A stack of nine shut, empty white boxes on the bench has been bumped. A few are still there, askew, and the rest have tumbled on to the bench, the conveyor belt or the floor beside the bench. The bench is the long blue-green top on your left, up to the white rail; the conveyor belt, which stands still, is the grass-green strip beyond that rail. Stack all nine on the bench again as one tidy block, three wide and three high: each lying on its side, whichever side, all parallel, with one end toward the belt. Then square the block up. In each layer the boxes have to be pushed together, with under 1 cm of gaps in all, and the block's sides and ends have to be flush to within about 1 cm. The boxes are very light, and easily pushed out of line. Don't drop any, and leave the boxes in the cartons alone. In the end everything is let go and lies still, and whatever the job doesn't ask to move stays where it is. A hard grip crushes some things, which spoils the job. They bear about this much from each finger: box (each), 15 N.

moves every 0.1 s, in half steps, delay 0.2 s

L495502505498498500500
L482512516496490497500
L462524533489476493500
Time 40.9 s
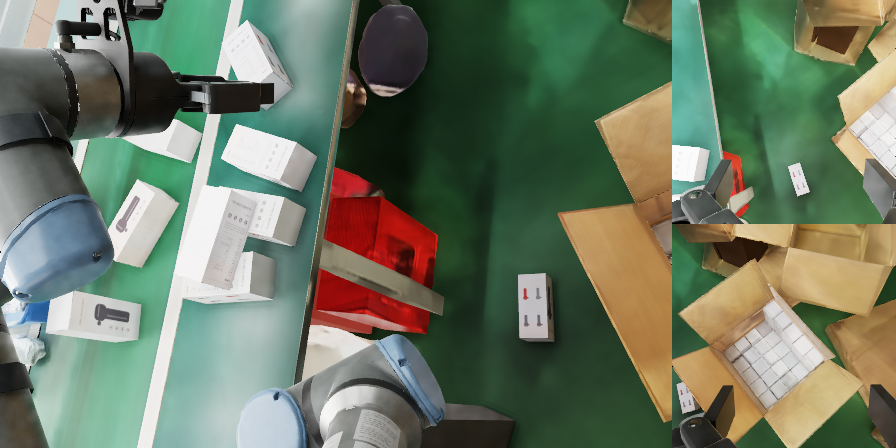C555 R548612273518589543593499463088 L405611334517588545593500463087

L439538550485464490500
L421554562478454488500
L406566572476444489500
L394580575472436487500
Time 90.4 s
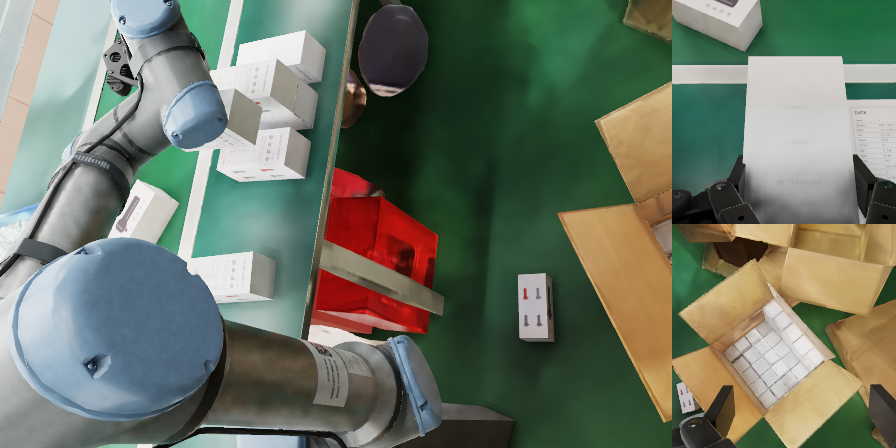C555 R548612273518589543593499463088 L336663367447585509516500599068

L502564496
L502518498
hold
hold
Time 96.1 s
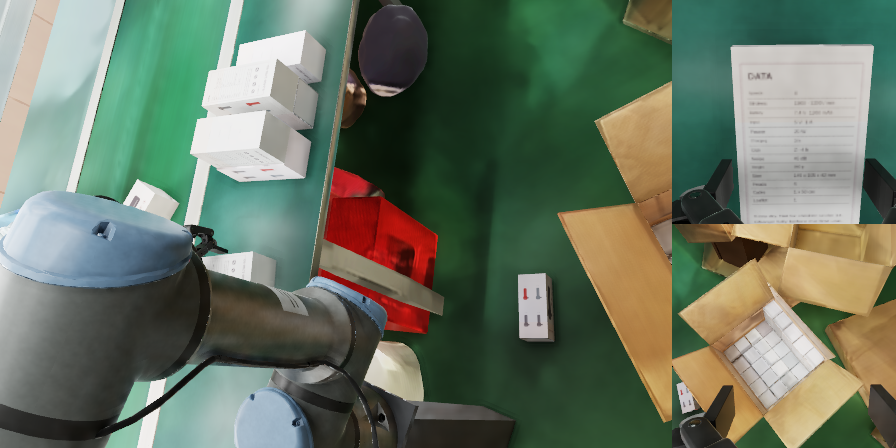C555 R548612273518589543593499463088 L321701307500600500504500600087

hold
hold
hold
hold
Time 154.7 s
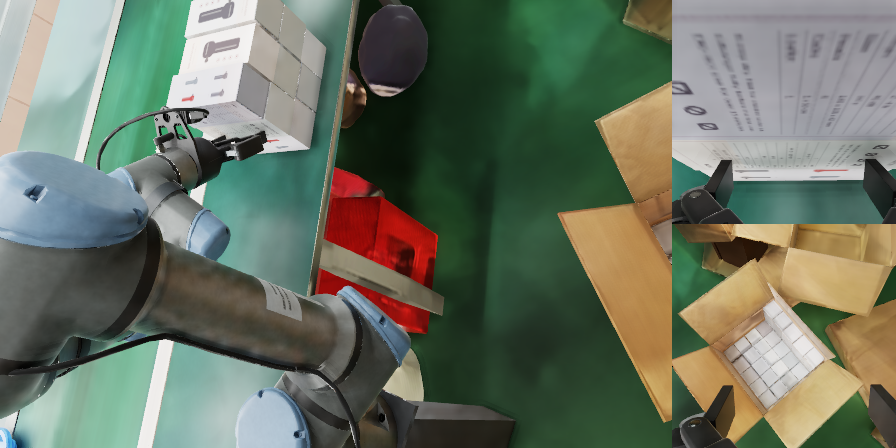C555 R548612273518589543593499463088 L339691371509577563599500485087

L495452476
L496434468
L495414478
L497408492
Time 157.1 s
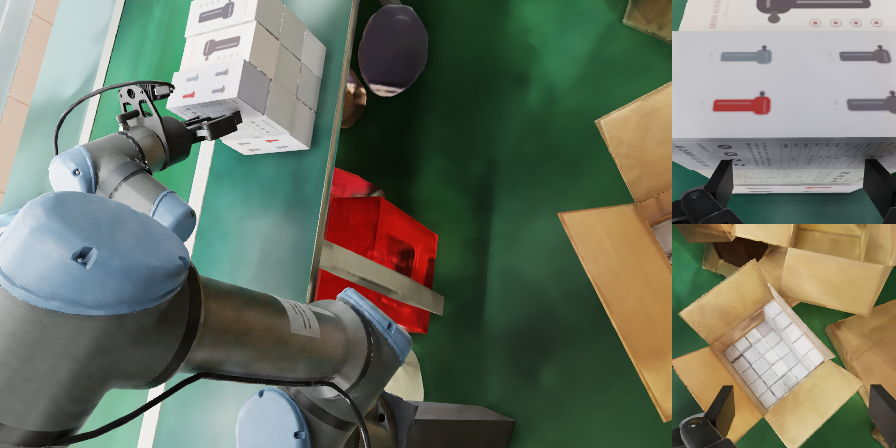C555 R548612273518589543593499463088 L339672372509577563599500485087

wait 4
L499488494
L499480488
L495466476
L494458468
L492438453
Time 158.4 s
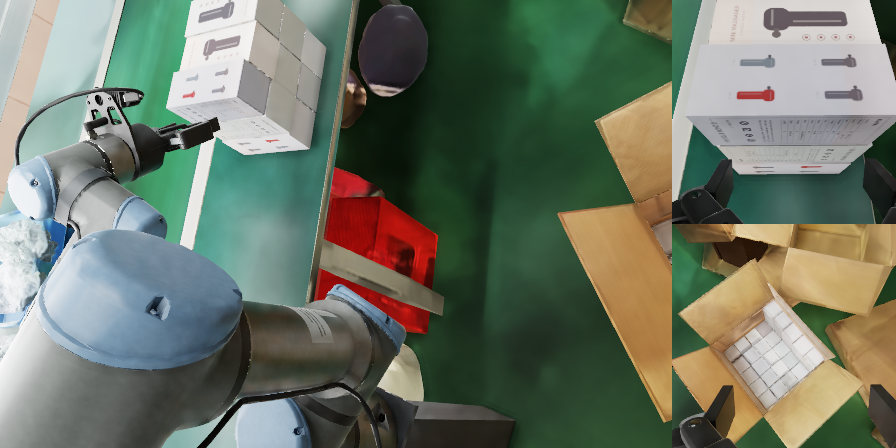C555 R548612273518589543593499463088 L337659362509577563599500485087

L490412431
L493444457
L498476482
hold
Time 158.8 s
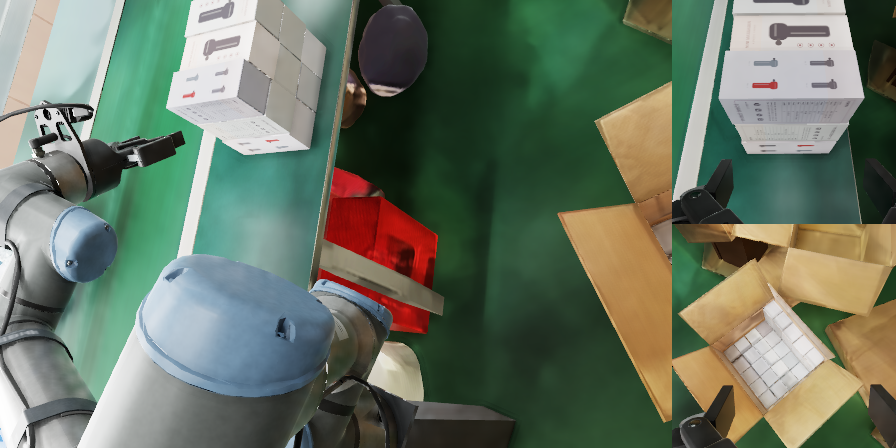C555 R548612273518589543593499463088 L336645351509577563599500485087

hold
hold
hold
hold
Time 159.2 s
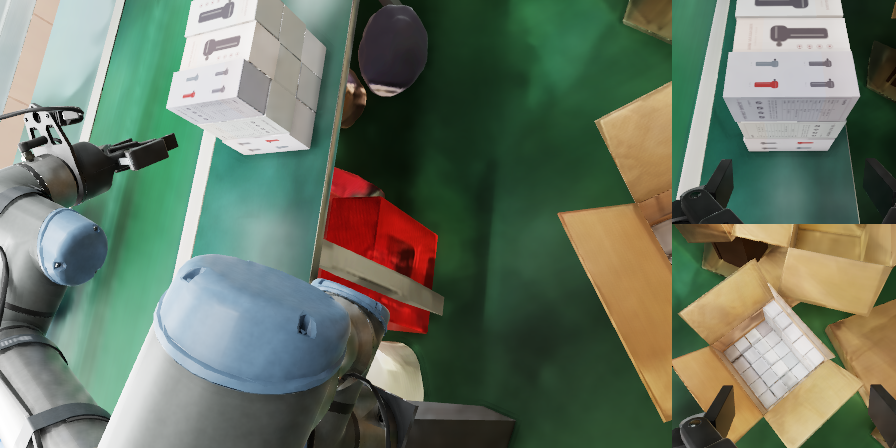C555 R548612273518589543593499463088 L335642348509577563599500485087

hold
hold
hold
hold
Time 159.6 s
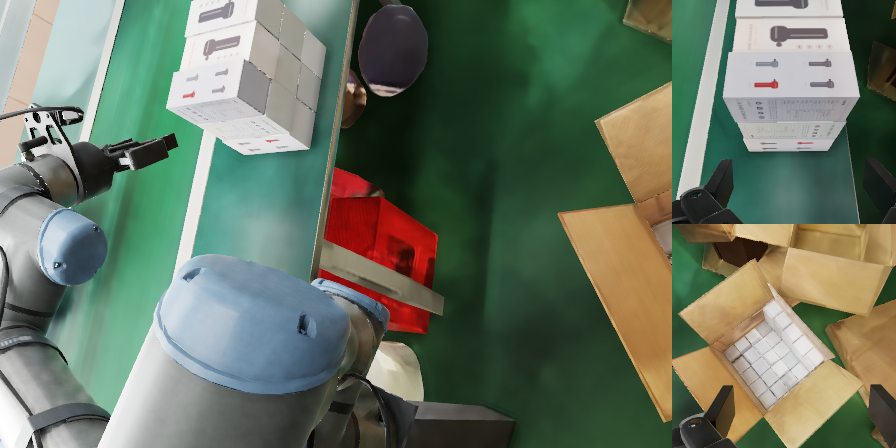C555 R548612273518589543593499463088 L335642349509577563599500485087

hold
hold
hold
hold
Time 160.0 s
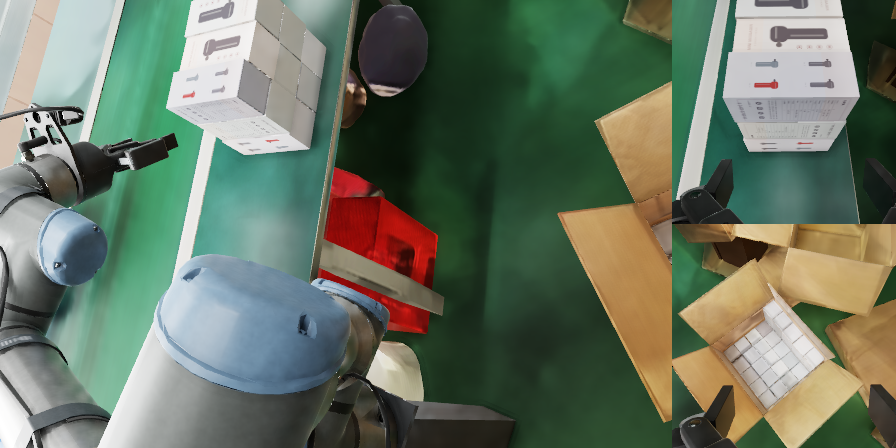C555 R548612273518589543593499463088 L335642349509577563599500485087

done
